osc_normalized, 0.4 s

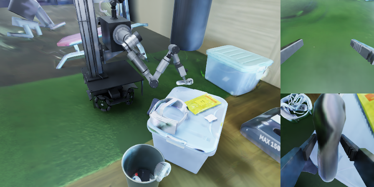R 475 -534 403, 36 -26 -90, -37 -92 12, 43. L 595 389 217, 75 0 -66, -2 -100 -2, 92. Base. Camera -360 -1458 1104, 35 75 -56, 91 -42 0

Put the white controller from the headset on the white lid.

[-0.198, -0.394, -0.145, -0.013, 0.016, -0.085, 1.00, 0.000, 0.000, 0.000, 0.000, 0.000, 0.000, -1.00, 0.000, 0.000, -0.005]
